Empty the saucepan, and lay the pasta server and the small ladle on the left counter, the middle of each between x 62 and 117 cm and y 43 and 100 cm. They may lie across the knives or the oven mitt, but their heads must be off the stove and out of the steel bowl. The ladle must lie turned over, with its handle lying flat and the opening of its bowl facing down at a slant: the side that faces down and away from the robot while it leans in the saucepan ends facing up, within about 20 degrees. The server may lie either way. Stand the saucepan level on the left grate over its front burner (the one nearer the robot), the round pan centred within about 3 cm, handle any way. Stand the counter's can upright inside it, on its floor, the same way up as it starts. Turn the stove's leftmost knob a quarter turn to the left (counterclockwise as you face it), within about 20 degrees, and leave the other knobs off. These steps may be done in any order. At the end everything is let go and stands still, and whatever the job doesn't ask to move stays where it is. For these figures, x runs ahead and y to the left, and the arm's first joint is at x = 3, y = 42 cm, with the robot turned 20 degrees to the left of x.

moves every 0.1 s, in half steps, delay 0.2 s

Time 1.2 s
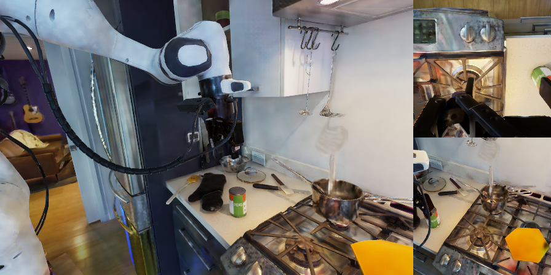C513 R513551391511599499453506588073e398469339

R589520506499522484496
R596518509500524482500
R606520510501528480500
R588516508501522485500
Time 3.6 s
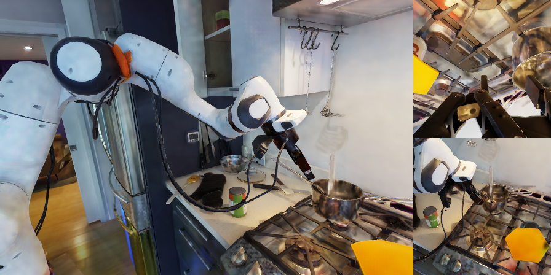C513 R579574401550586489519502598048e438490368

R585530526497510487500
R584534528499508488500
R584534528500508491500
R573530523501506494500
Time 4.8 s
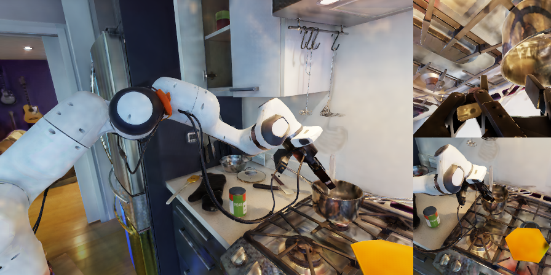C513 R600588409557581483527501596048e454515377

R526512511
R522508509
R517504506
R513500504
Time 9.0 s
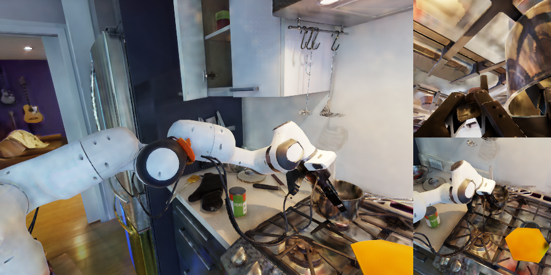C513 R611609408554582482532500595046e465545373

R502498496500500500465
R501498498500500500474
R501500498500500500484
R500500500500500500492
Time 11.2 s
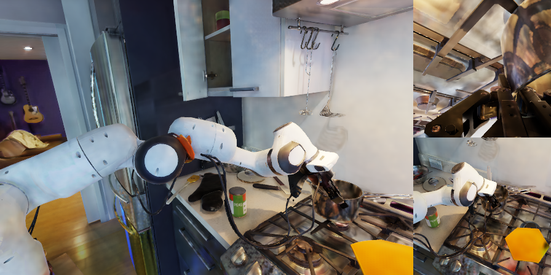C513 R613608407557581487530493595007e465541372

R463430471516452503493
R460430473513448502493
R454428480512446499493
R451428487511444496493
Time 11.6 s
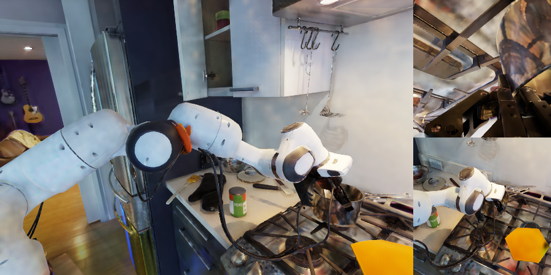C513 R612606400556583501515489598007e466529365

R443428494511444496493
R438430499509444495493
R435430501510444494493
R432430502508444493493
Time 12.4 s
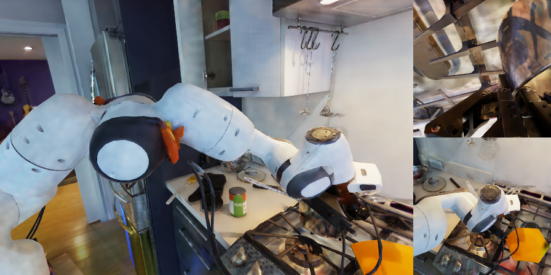C513 R603604387545584530465485593007e466516341

R423442516504452493493
R422444517502454492493
R434442525503466495493
R438446525503470495493
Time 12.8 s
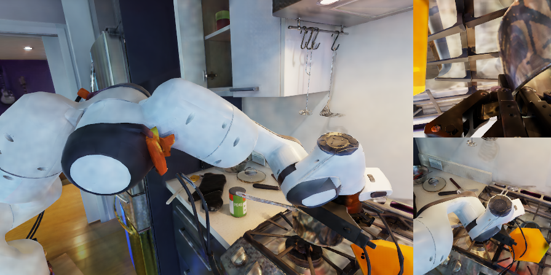C513 R597604383539583540446486583007e464514331

R443446530503474495493
R445448531503474495493
R451446532502480496493
R455450532502484496493
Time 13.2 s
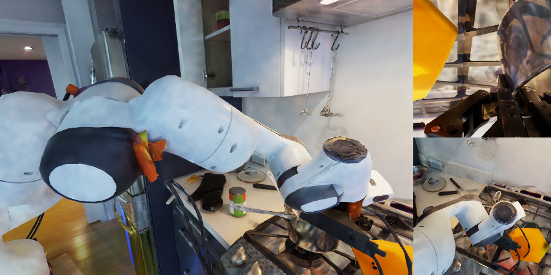C513 R592605381534583544435487575007e463513326

R459452533502486496493
R459454533502486496493
R461452534502488496493
R465452534503490495493
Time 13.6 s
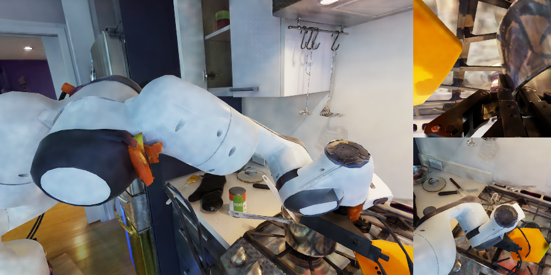C513 R590606380532583545431488572007e462512324

R468454533503492495493
R468454533502494496493
R470454534502494496493
R470454534502494496493
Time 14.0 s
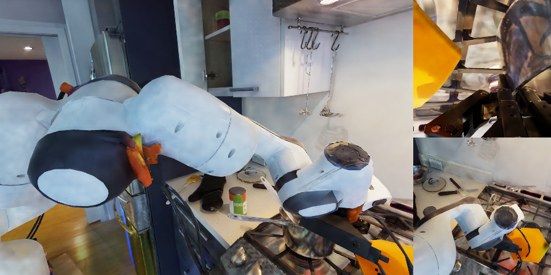C513 R589607380532583545430488571007e462512323

R470454534502494496493
R470454534502494496493
R470454534502494496493
R473454531502494496493
R478460522
R483472512
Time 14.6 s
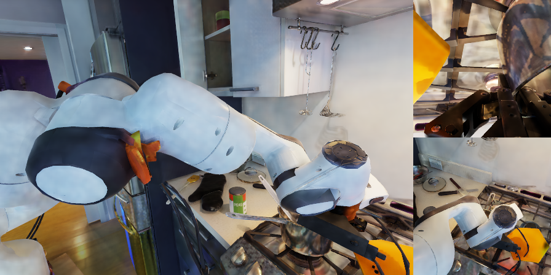C513 R588605382531583547429487570007e461511323

R490488502
R497500496
R502506496
R507508499
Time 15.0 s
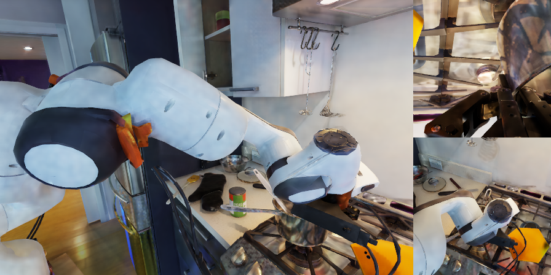C513 R585600384531583547428488568007e459507324

R508504502
R509502504
R509502504
R509506504
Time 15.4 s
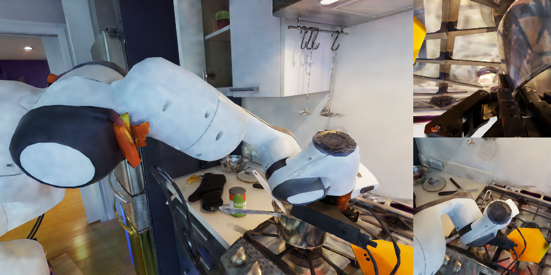C513 R584601383531583547428489568007e459506324

R509510504
R509518504500498496493
R509524504
R507524504
R504526504
R504524506499498497493
R504524506497496496493
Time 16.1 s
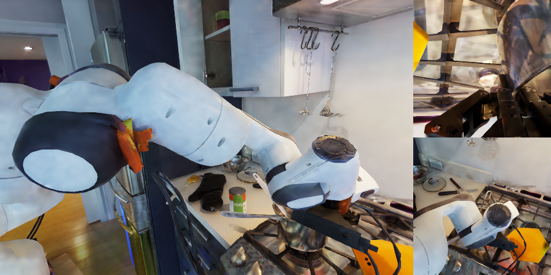C513 R585603383532582547427489568007e459508323

R504518506
R504518506
R502518505
R503514504
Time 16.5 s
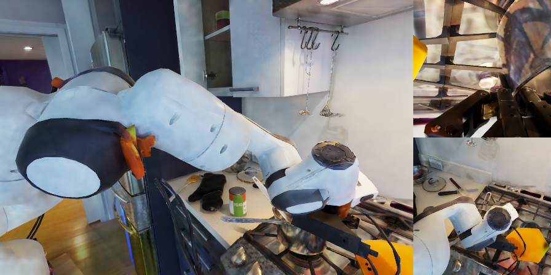C513 R585606383533582548427490567007e460509323

R503512504
R503512504
R503512504
R503512504
R503512504
R503512504
R502512501
R503512499
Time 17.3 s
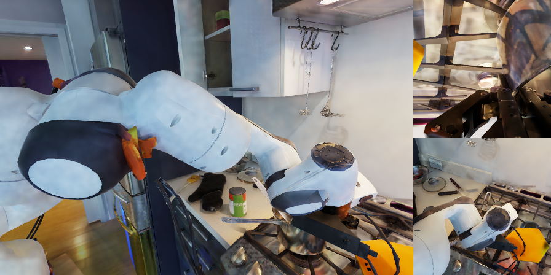C513 R585606384533582548426490567007e460509323

R502512496
R502510496
R502508496
R501504498
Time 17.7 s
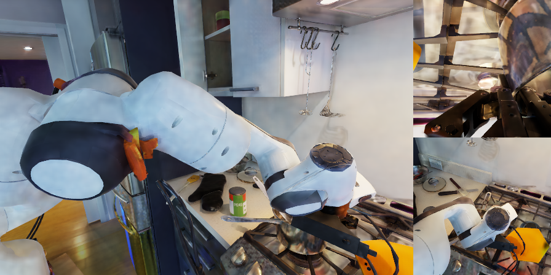C513 R585607384533582547426491567007e461510323

hold
hold
hold
hold
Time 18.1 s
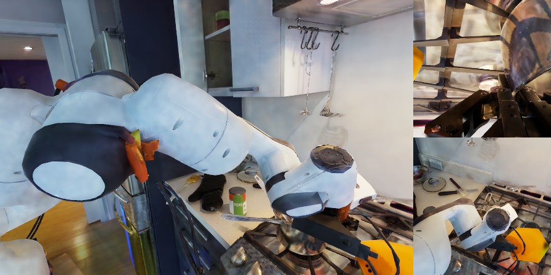C513 R586608384533582547426492567007e461510323

R500498500500500500525
R500498500500500500525
R500498500500500500524
R496502500499500502515
R495506497499500502505
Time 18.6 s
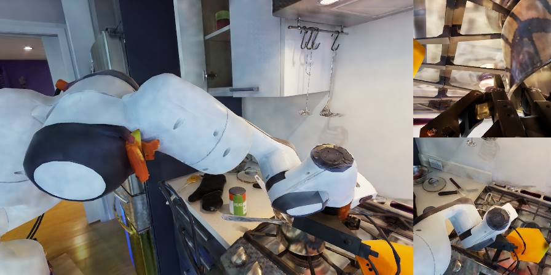C513 R586607384534582547426492567022e461510323

R493506496
R493506496
R493506496
R493506496
R494504499
R494504499
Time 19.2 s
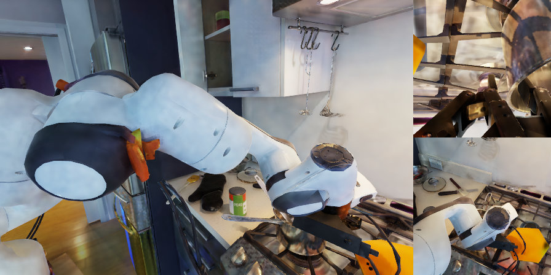C513 R586607384534582547426492567031e461510324

R496502500
R496492498499500502500
R497484496498502504500
R495460493496504507500
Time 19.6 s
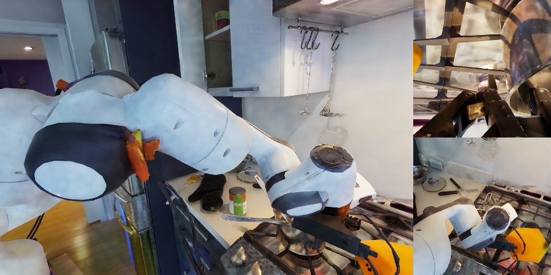C513 R586608384533582547426492567031e461510324

R492438489493506510500
R481418488486508515500
R472408489481512520500
R454416493477516524500
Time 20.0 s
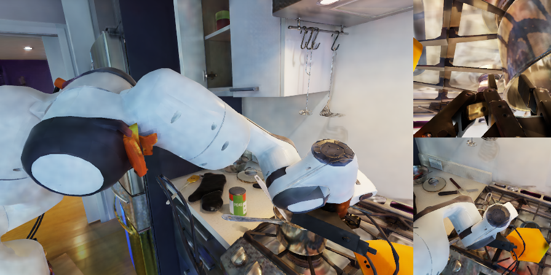C513 R585605384531584545428490568031e460508325

R441428498472520529500
R427444500471522532505
R420456500469524536505
R415462500469526536505
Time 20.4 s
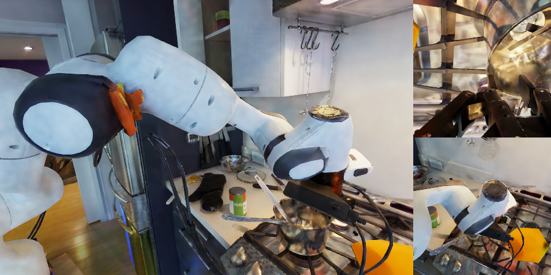C513 R579595383522591534435488575032e455499331

R415464500469526536500
R416464503469526536500
R420462505471526537500
R446470505479518525500
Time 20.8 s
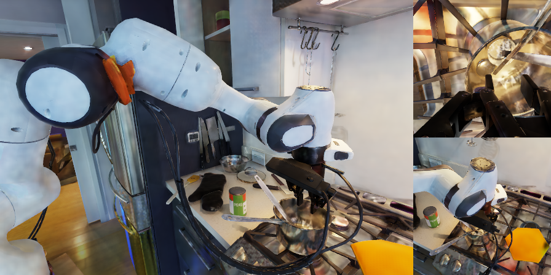C513 R566590383507598516447490584038e450493339

R453472506482516522505
R455478505485514522505
R455478505484514523500
R470482507489510517500
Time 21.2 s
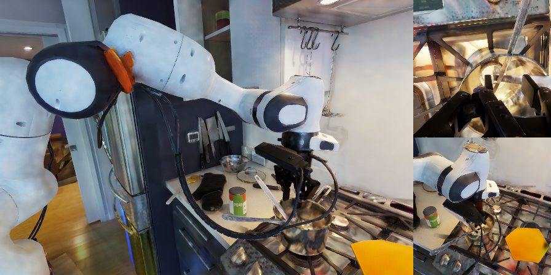C513 R555587383494600504458494590041e448492344

R477482511491508513500
R480488513492506512500
R481490511494506513500
R483490512494504513500
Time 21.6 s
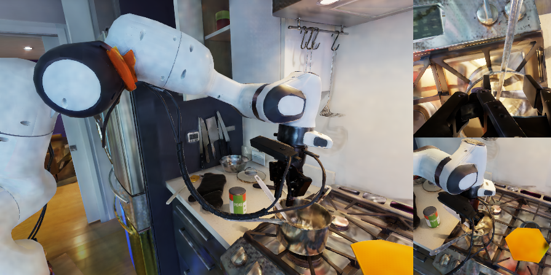C513 R549584383485599497464497593043e448492346

R487492513495504511500
R493496514497502510500
R495498515498502508500
R493498514497502510500
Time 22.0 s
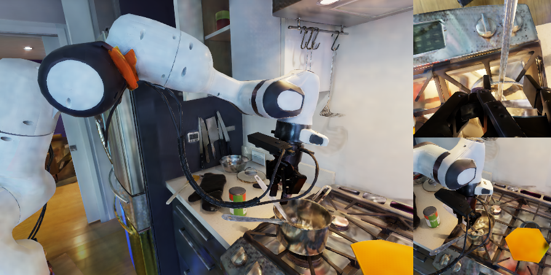C513 R546583383480598493468500595043e448492347

R495498515498502508500
R499498515499500506500
R504500515
R506502514
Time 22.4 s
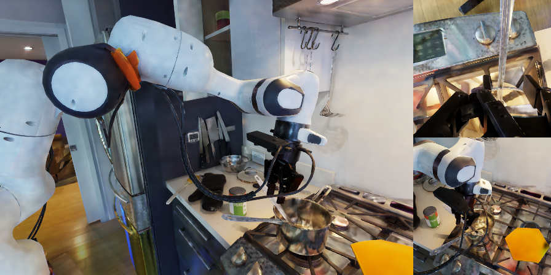C513 R544582383477597491470501595043e449493348

R506502514
R506502514
R507502512
R505502509
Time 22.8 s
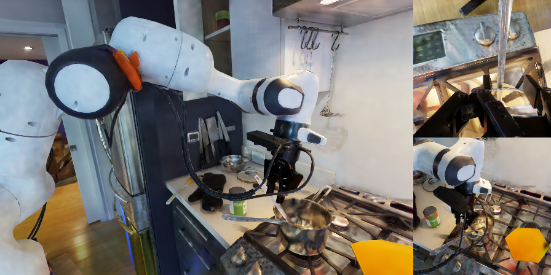C513 R544582383476597491470502595043e449493348

R502500505
hold
hold
hold
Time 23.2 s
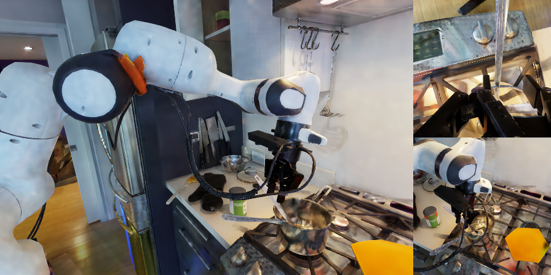C513 R544582385475596491470501595043e451495349

hold
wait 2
R496508500
R494516499
R488536496502502501500
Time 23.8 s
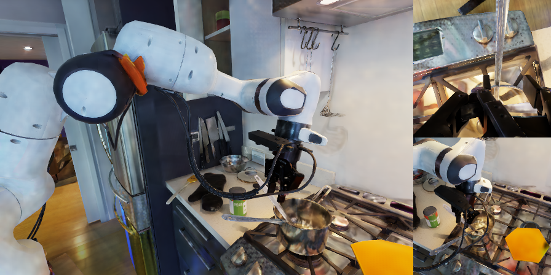C513 R545582385475596491469501595043e451495349

R483558494
R487552496
R487556496
R488552496
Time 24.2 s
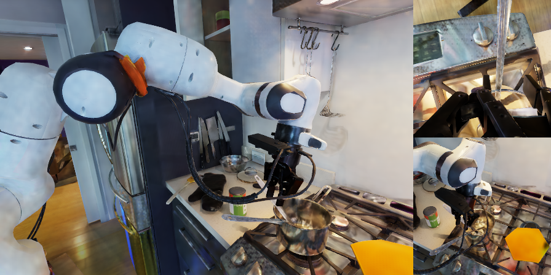C513 R543586384474596491469501595043e451495349

R488550496503502495500
R489544499503502495500
R489538499
R489530499
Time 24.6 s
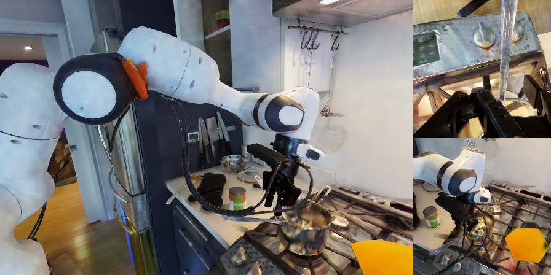C513 R542593383473596491469501595043e451495349

R489526499
R490526497
R492522498
R492520498
